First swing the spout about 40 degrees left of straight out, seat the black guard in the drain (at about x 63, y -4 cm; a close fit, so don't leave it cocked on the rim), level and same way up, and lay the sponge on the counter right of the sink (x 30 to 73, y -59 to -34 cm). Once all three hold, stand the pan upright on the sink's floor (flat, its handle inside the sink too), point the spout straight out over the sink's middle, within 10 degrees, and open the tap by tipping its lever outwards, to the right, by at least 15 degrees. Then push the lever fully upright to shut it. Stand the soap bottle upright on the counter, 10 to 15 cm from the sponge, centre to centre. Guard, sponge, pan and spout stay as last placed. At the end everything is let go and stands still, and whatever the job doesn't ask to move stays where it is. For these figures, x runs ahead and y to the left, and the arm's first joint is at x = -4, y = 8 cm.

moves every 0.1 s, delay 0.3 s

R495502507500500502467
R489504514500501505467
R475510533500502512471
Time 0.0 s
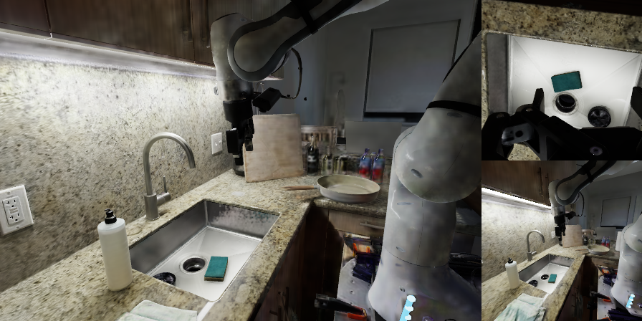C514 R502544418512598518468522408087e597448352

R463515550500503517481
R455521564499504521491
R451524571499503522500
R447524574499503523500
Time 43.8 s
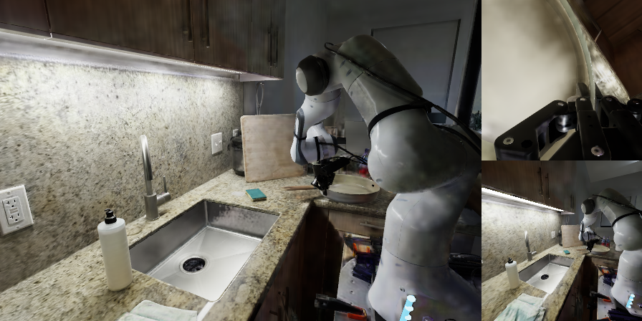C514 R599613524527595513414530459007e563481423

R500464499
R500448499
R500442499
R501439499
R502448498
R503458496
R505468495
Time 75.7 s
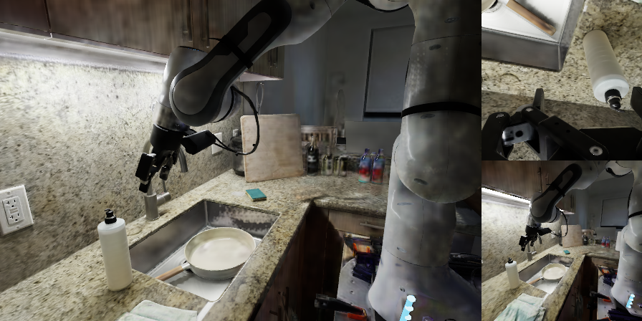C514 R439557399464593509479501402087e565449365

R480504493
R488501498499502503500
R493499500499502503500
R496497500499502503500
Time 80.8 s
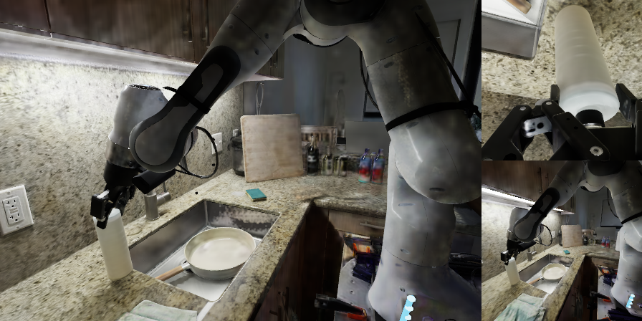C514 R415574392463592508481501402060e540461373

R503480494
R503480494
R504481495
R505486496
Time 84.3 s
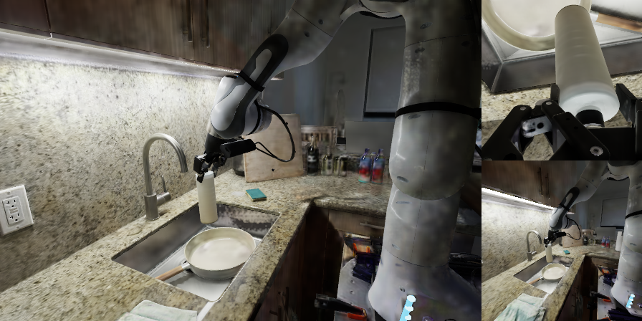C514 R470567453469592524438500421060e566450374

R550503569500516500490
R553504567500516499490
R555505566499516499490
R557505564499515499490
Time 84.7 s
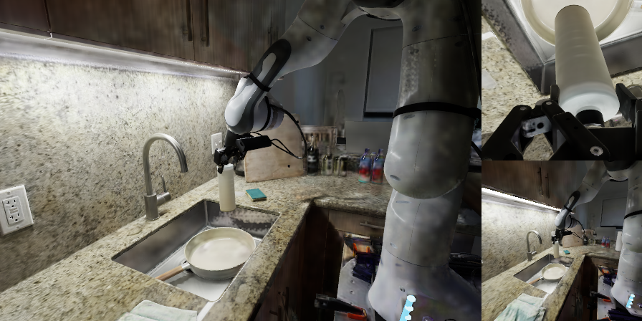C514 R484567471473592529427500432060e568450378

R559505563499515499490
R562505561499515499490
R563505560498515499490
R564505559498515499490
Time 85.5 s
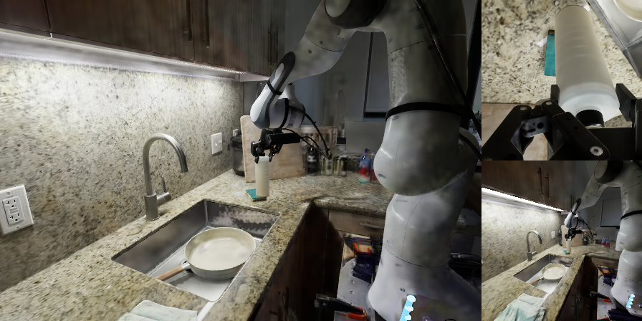C514 R524568510484591538408500462060e568454391

R529530536498506499490
R514533524498503499490
R504533516
R498526511
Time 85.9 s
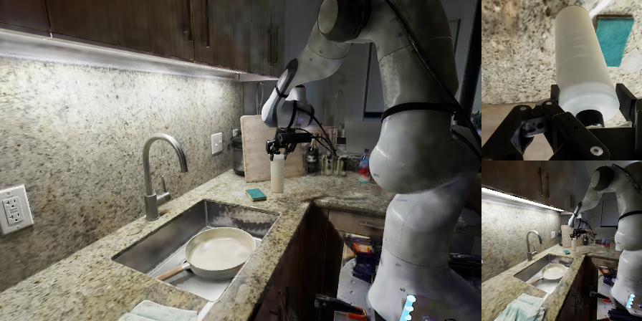C514 R542571525489591539403500474060e568458399

R497520509
R498512507
R500509504
R500509503
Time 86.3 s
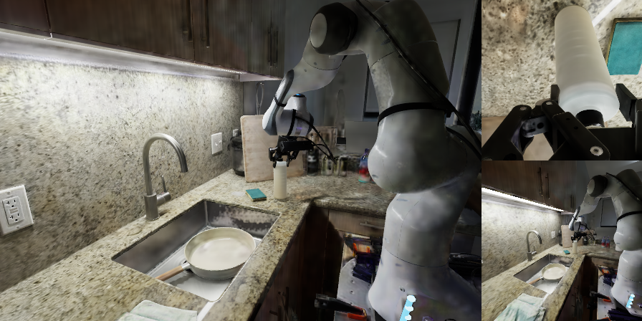C514 R544580528491592538403500476060e566463406

R500509502
R500509502500500500527
R500509502500500500527
R500508501499500499527
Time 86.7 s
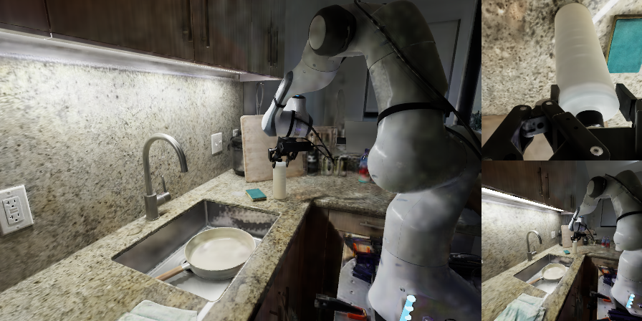C514 R544580529490592539403500476060e566463407

R501506501500500499520
R500499502500500500511
R500495501
R500494500
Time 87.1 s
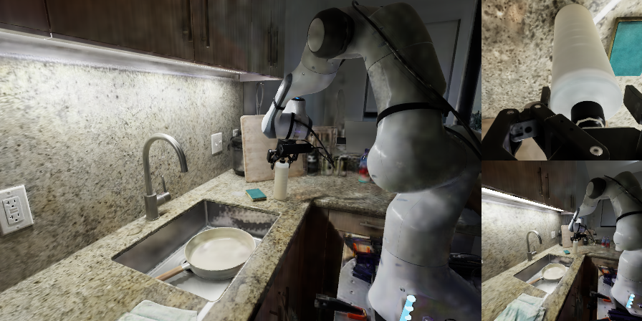C514 R544583530491592538403500476080e566464408

R500495498
R501497497
R501497496
R501498496
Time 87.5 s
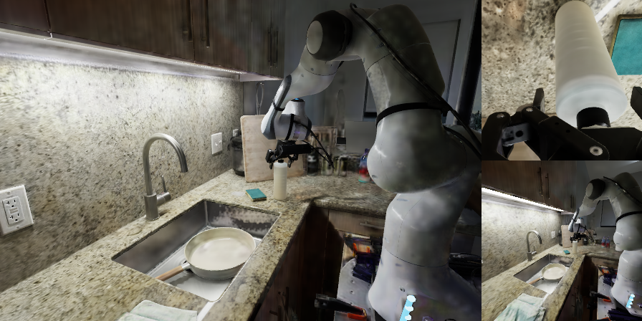C514 R544583531491592539403500476087e565465409

R501498496
R500498495
R500499495
R500500495
R501501495
R501501496
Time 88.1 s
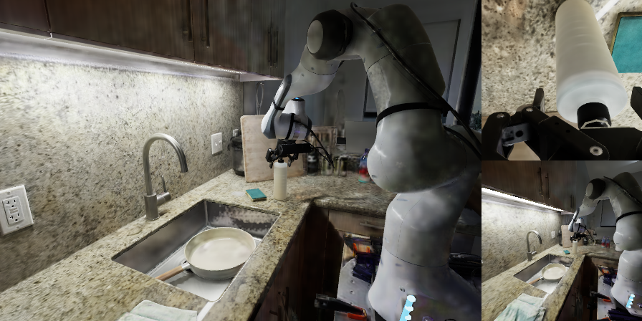C514 R544582531491592539403500476087e565465408

R500501498
hold
hold
hold
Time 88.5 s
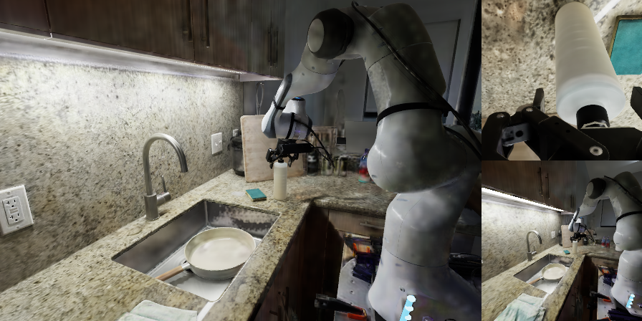C514 R544582530491592538403500476087e566464408

R501491497
R502481493
R504460485
R506443478
R508434473
R509432470
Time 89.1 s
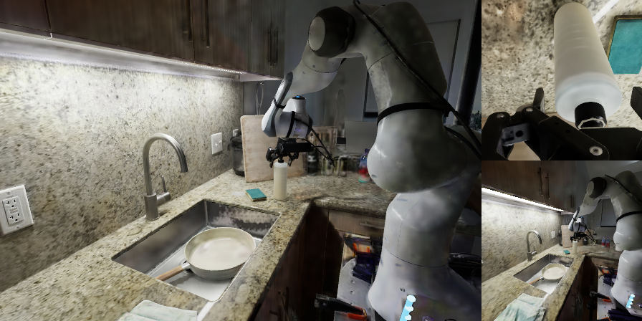C514 R544580529490592538403499476087e567463406

R508446473
R507462478
R505481486
R504495494
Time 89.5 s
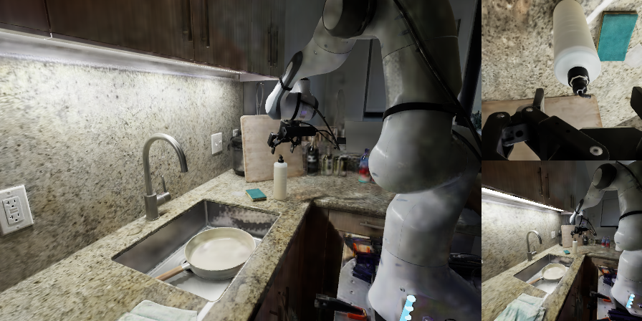C514 R545564525489592538403499474087e571456396

R503502499500502498500
R503504502501502498500
R502502503501502498500
R502501504501502498500
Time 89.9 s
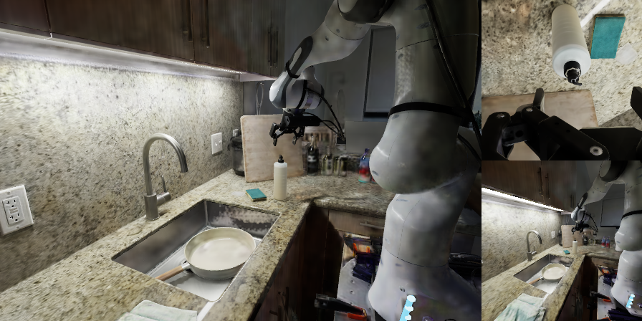C514 R546554519488592538403498474087e575452387

R501500505
R501500505
R500500505
R500500505
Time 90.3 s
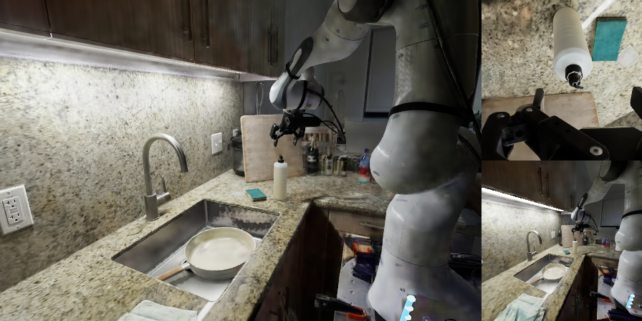C514 R546554518490592537403499475087e575452387

R500501505
R499501504
R499501504
R499501503
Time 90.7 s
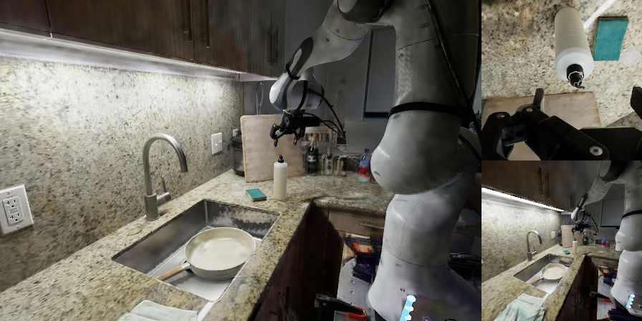C514 R547554518490592538403500476087e575452387

R499500503
hold
hold
hold
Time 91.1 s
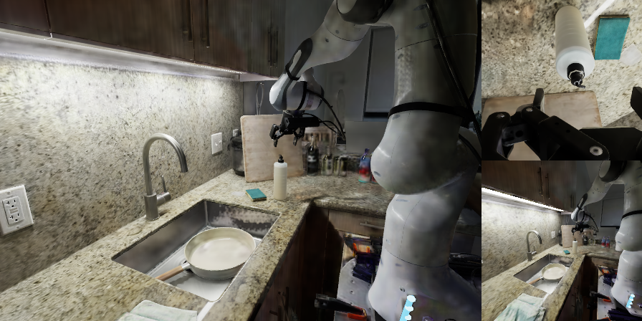C514 R547554519490592538403500476087e575452388

hold
hold
hold
hold
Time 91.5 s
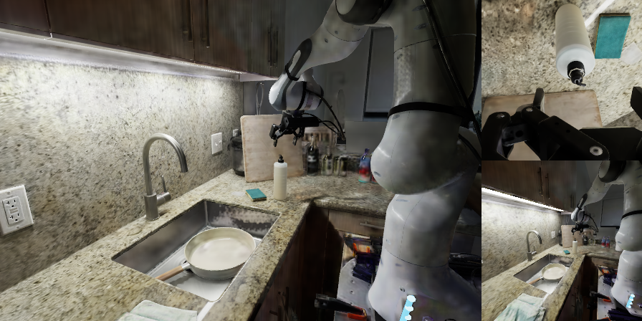C514 R546554520491592538403500476087e574452388

hold
hold
hold
hold
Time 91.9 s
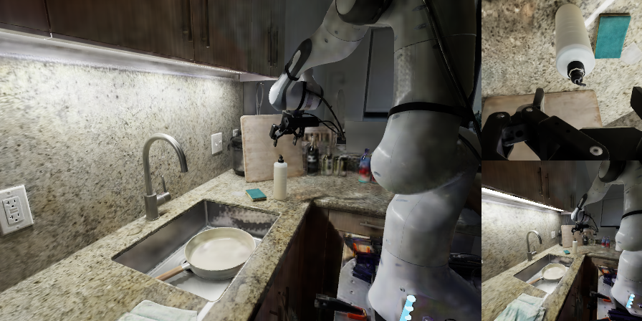C514 R546554520491592538403500476087e574452388

hold
hold
hold
hold
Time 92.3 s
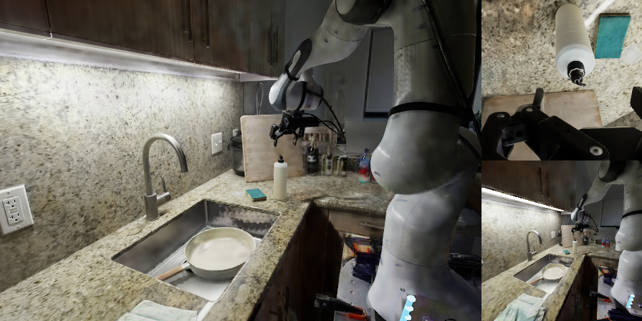C514 R546554520491592538403500476087e574452388

done
